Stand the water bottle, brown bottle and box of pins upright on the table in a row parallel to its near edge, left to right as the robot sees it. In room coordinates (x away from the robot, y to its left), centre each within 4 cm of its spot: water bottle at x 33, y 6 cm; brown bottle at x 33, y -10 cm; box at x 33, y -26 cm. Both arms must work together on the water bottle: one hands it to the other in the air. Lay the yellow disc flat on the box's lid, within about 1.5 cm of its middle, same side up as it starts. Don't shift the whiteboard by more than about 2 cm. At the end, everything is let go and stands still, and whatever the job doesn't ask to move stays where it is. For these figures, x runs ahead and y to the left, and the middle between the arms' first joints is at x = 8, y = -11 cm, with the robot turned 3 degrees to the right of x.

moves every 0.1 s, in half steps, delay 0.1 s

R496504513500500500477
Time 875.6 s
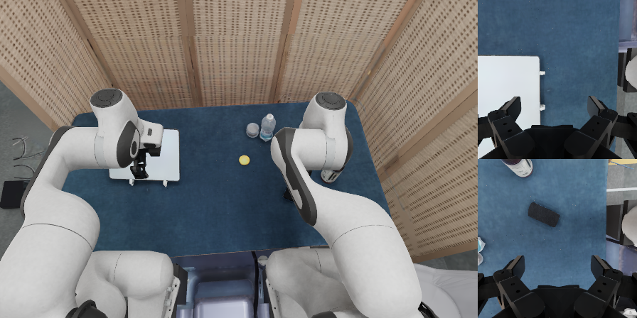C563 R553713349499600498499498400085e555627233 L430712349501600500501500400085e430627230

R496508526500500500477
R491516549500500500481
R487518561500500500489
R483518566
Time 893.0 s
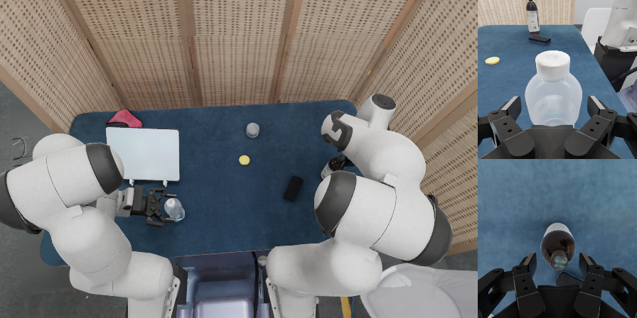C563 R604743375500600500507500400053e563620281 L446765329590542507508500400085e421626297

R500500500500500500460
R500500500500500500460
R500500500500500500465
R500500500500500500474
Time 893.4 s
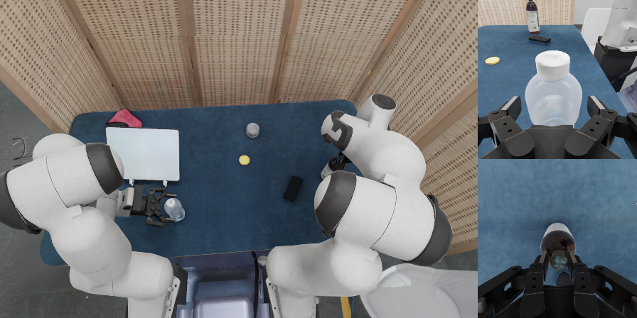C563 R604743375500600500507500400024e563620281 L446765329590542507508500400085e421626297

R500500500500500500479
R500500500500500500479
R500486500500500500479 L487492499
R500472500 L474484498
R491446498 L455468497
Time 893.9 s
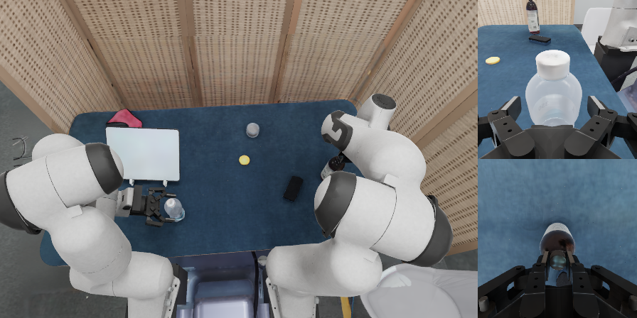C563 R604741375499600500507500400021e562620279 L444764329590542507508500400085e420625294

R484434494 L445458496
R462442485 L441454490
R450460481 L444454487
R439484477 L454450480
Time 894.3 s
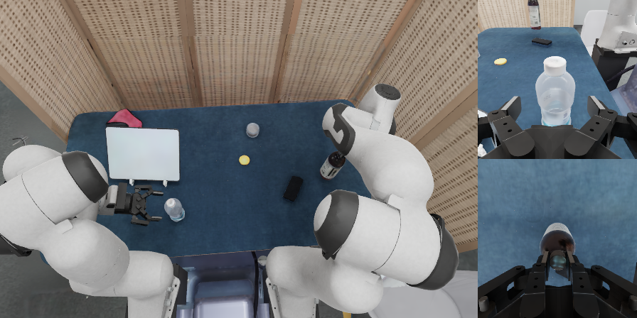C563 R597729373499600500507500400021e561619270 L433755328590542507508500400085e416623284

R438494476 L458446475
R439498475 L464444468
R438496476 L469446463
R438496476 L473446462
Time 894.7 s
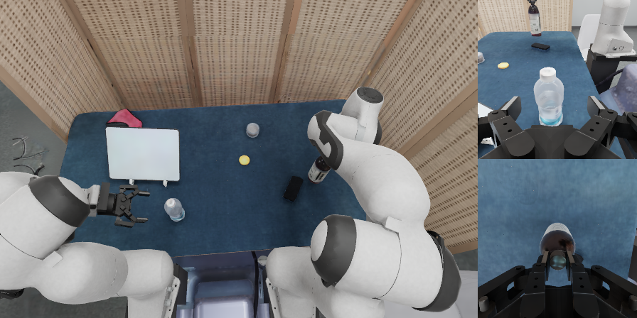C563 R585729368499600500507500400021e559619262 L425746323590542507508500400085e415621269

R438498476 L471446463
R438498476 L470446462
R437498478 L470446462
R437498478 L471446463
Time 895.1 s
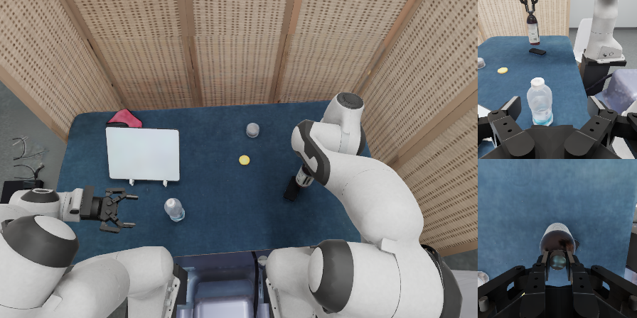C563 R571729363499600500508500400021e557620254 L419735316590542507508500400085e418621251

R437498478 L473450467
R438498476 L480464474
R435496476 L486474482
R435498476 L495490490
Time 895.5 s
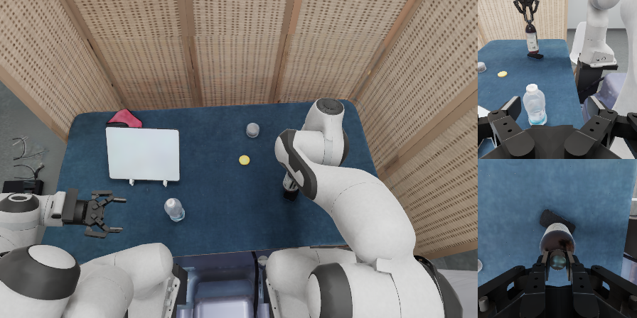C563 R556729358499600500508500400021e556622247 L414725310590542507508500400085e422623241

R437498478 L498496496
R438498476
R437498478
R435498476
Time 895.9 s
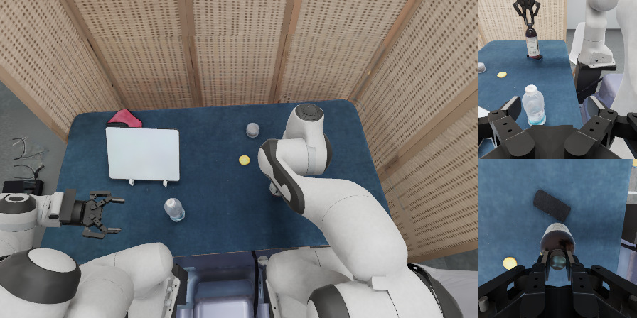C563 R544729353499600500508500400021e556623242 L414725310590542507508500400085e422623240

R437498478
R437498478
R437498478
R435498476
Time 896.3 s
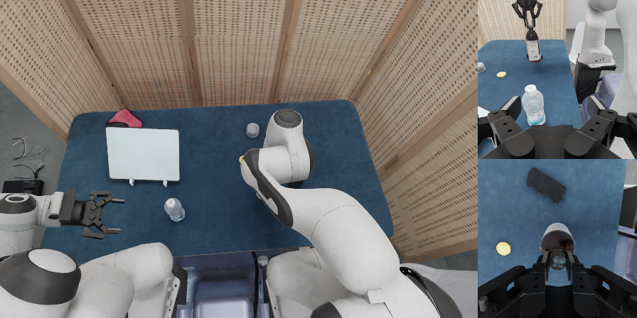C563 R530729348499600500508500400021e557624239 L414725310590542507508500400085e422623240

R437498478
R437498478
R437498478
R435498479
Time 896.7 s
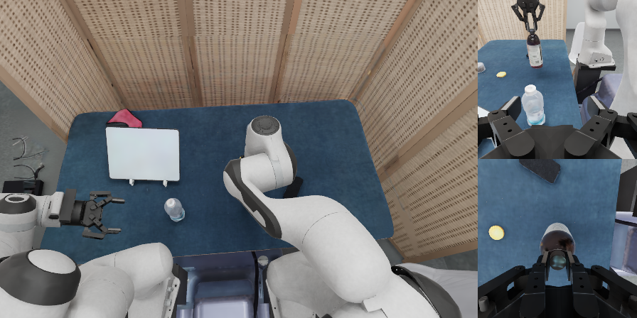C563 R515729342499600500508500400021e557625239 L414725310590542507508500400085e422623240

R434498481
R434500481
R434500481
R435500479
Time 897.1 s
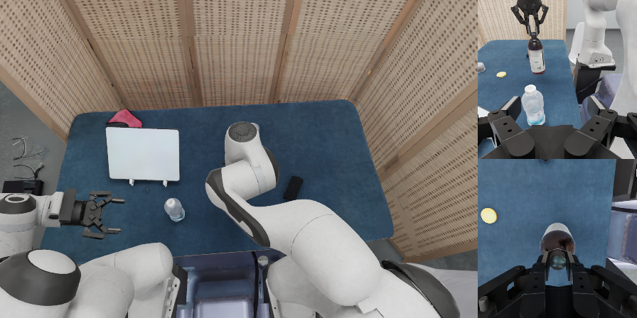C563 R501729337500600500508500400021e557624240 L414725310590542507508500400085e422623240

R434502481
R435512482
R444520484
R467518492
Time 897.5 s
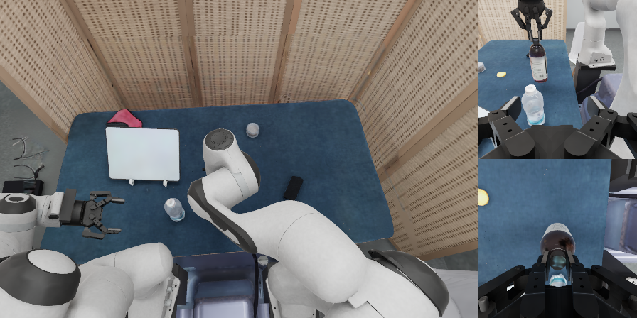C563 R490731333500600500508500400021e555623243 L414725310590542507508500400085e422623240

R483520498
R489526501
R487532499
R489524501
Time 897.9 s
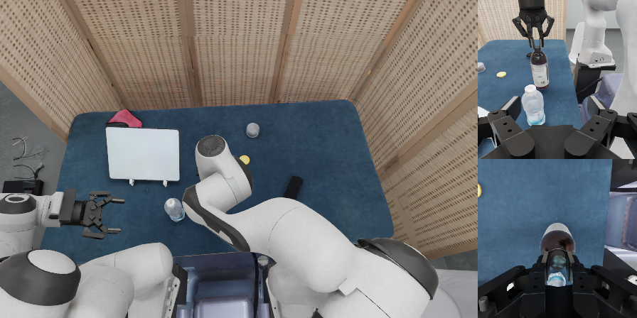C563 R486736332500600500508500400021e553622247 L414725310590542507508500400085e422623240

R493510502
R496508502
R497512503
R497516503
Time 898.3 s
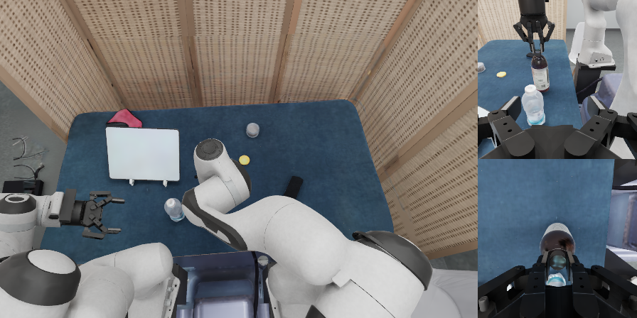C563 R485739331500600500508500400021e552621250 L414725310590542507508500400085e422623240

R499514504
R499510504 Le505496510
R499508504 Le505496510
R500506503
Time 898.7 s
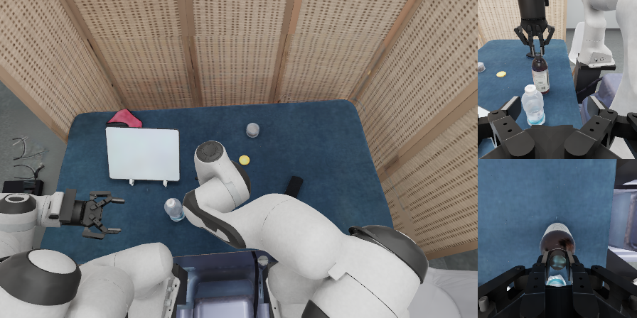C563 R485742331500600500507500400021e551621252 L414725309590543507508500400085e422623240

R500504503
hold
R499500504
hold
hold
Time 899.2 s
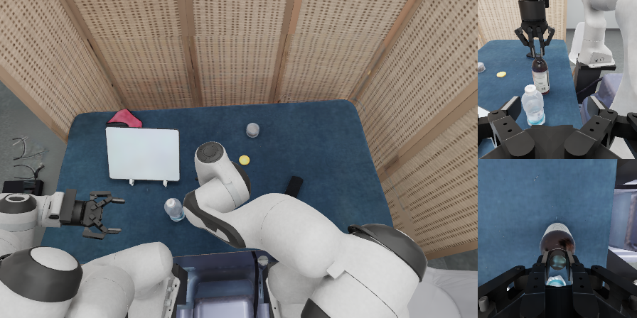C563 R485743332500600500507500400021e550621252 L414725310590542507508500400085e423623241

hold
hold
hold
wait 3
R500500500500500500540
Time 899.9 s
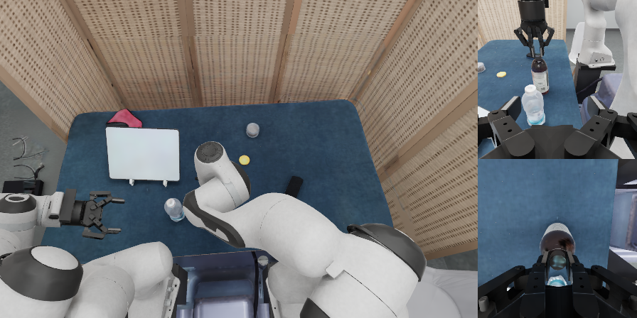C563 R485743332500600500507500400021e550621252 L414725310590542507508500400085e423623241

R500498500500500500540
R500484500500500500540
R501472501500500500540
R511462521499500499540
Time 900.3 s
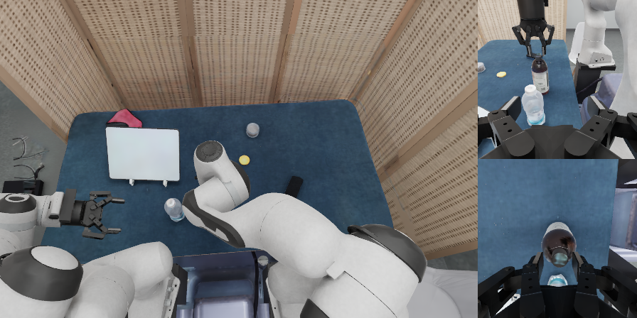C563 R484741332500600500507500400042e550621252 L414725310590542507508500400085e423623241

R519462539499500499538
R527478557499500499530
R524492560500498500522
R524508560500498500513
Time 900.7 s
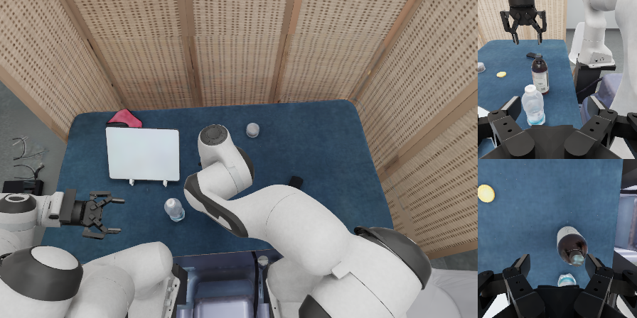C563 R488734341500600501507501400076e550621253 L414725310590542507508500400085e423623241

R524510563499500501505
R523516561
R521518560
R520524559
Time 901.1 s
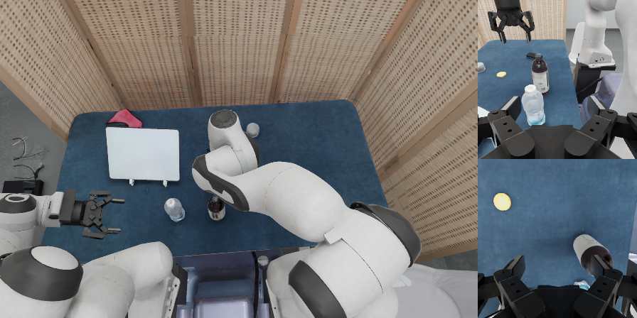C563 R493737354500600500507500400084e548620263 L414725310590542507508500400085e423623241

R521526557
R521528557
R521528557
R521526557
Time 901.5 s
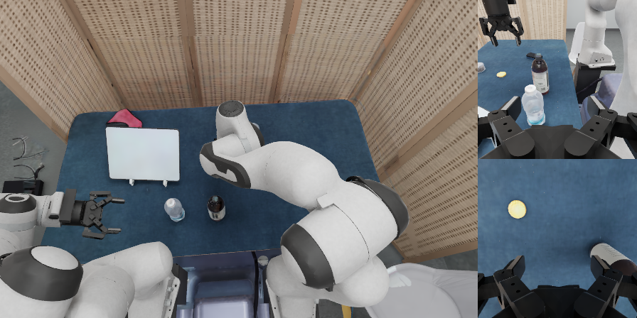C563 R498742367500600500507500400084e546620276 L414725310590542507508500400085e423623241

R520526556
R521528557
R521528557
R521528557
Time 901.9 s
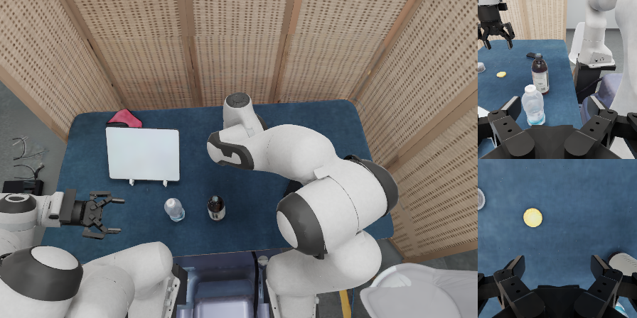C563 R502747379500600500507500400084e546622288 L414725310590542507508500400085e423623241

R521526557
R521528557
R521528557
R521528557
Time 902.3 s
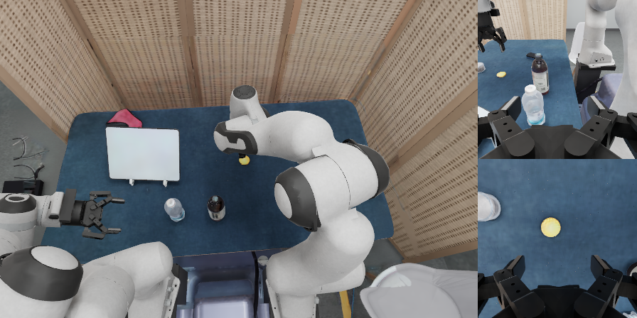C563 R508754392500600500507500400084e546627301 L414725310590542507508500400085e423623241

R521528557
R521528557
R520528559
R520526559
